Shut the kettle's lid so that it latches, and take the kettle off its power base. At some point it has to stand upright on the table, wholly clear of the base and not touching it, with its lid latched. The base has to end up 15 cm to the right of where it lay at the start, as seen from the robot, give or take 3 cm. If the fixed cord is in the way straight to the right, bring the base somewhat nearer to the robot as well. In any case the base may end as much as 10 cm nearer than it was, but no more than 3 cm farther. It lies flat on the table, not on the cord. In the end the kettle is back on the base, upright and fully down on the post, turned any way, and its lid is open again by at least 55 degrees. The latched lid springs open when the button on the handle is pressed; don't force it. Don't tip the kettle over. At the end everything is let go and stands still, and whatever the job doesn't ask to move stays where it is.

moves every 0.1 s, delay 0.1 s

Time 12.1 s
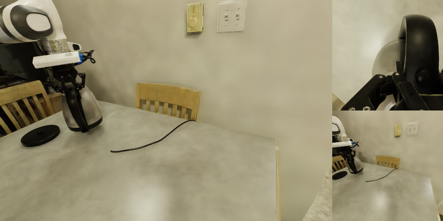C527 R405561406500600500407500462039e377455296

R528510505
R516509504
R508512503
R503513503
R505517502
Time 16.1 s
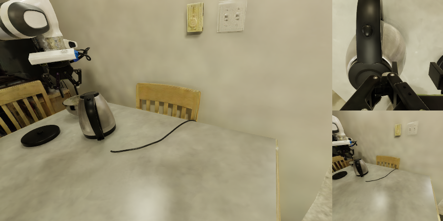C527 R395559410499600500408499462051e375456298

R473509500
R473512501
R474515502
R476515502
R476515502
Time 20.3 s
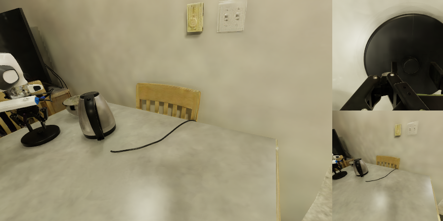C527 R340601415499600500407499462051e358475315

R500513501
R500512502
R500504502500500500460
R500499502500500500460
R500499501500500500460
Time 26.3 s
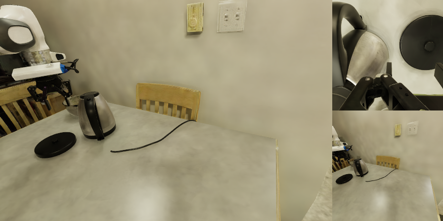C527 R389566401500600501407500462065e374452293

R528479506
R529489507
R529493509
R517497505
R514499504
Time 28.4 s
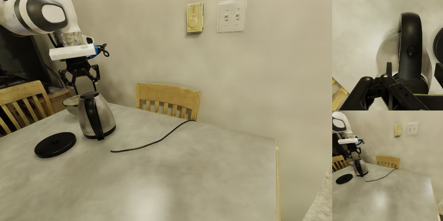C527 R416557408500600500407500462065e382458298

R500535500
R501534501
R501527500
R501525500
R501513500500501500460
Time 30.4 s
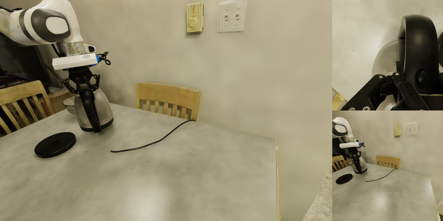C527 R416564408499600500407499463039e382459300

R501495501
R501495501
R501496501
R501497500
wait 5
R492500494
R485500489
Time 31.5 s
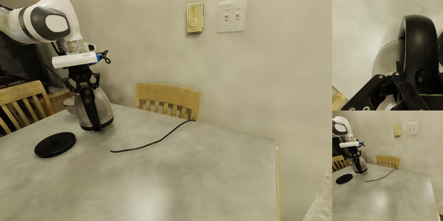C527 R416562408499600500407499463039e382458299

R475500483
R473500481
R473501479
R473501479
R473501480
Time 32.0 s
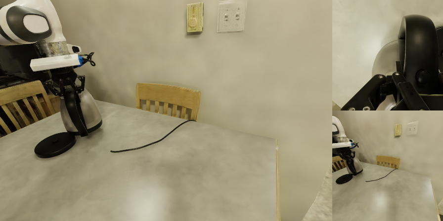C527 R403562399499600499407499463039e377452291

R473501480
R473500480
R473500480
R473500480
R475501481
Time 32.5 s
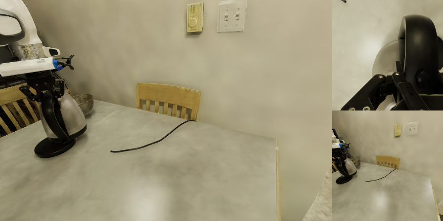C527 R388562389499600499407499463039e373446282

R485501489
R488500491
R489500492
R486500489
R490500494
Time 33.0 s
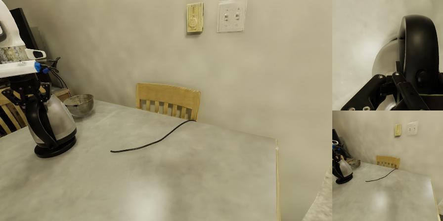C527 R380562382499600499407499463039e370443277

R496504497
R498507498
R496508498
R497504500
R498504501
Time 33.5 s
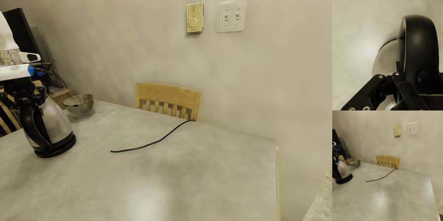C527 R377564380499600500407499463039e369443276

R500507501
R500509501
R500508501
R500503501
hold
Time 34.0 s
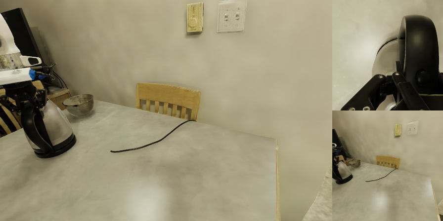C527 R377567380499600500407499463039e370443277

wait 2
R500503501
R500505501
R500504500500500500514
R500501500500500500514
R501492499500500500514
R501486496500500500507
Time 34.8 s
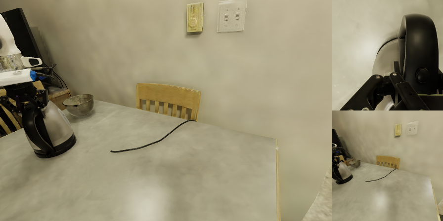C527 R377567381500600501407500463049e370443277

R502476492
R502468491
R502469491
R501476493
R500493496499500501460
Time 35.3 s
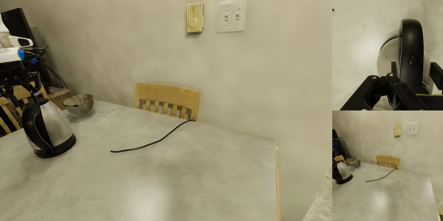C527 R378550378500600501407501463053e369440268

R500502498499500501460
R499505498499500501460
R499504499499500500461
R499508499499500500470
R499513499499500500480
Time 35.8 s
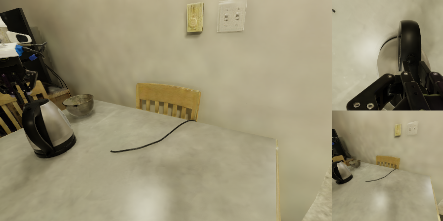C527 R378550378500600501407500463015e368440267

R500515500500500500490
R500514500
R500508499
R501504499
R501503499
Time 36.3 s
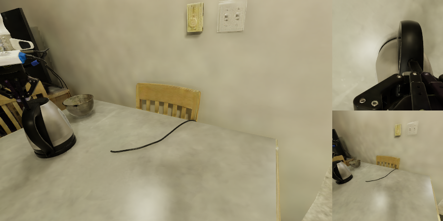C527 R378554378500600501407500463000e369440268

R501494499
R500486499
R500488498
R500497498
R500505499
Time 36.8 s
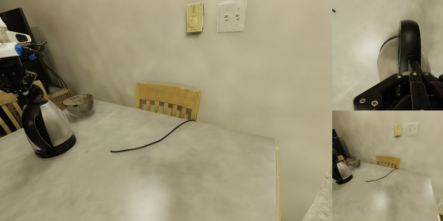C527 R378550378500600501407500463000e368439266

R500504500
R500503499
R500503499
R500502500
hold
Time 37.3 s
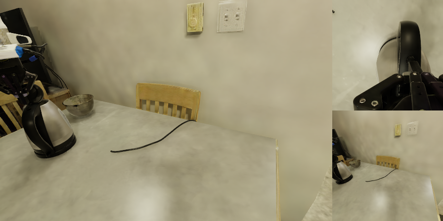C527 R378551378500600501407500463000e368439266

hold
R501490497500500500540
R502479495500500500540
R503467490499500500540
R503464489499500501540
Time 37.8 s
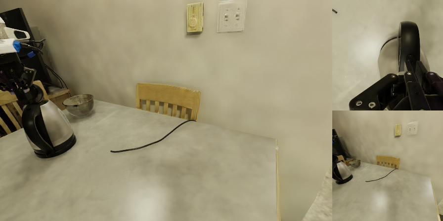C527 R379545377500600501407500463017e368439264

R502472492500500501540
R502480494500500500540
R500492496499500500540
R500497498499500500538
R500500499500500500529
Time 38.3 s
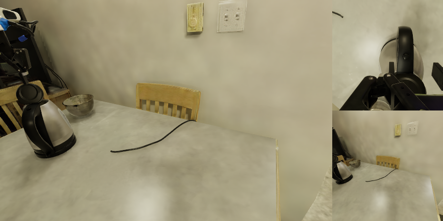C527 R380534374500600500407500463063e368438258

R500500500500500500520
R500500500500500500510
hold
hold
hold
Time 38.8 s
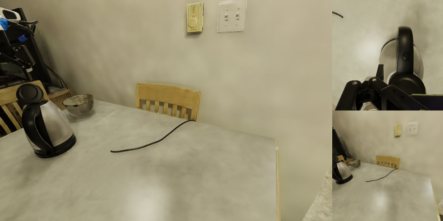C527 R380534374500600500407500463088e368438258

hold
hold
hold
hold
hold
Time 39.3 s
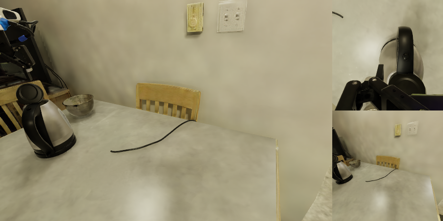C527 R380534374500600500407500463088e368438258

hold
hold
hold
hold
hold
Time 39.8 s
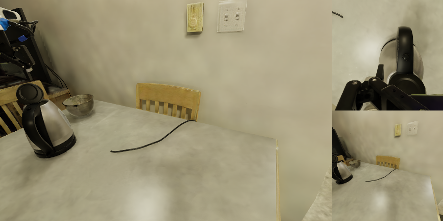C527 R380534374500600500407500463088e368438258

done
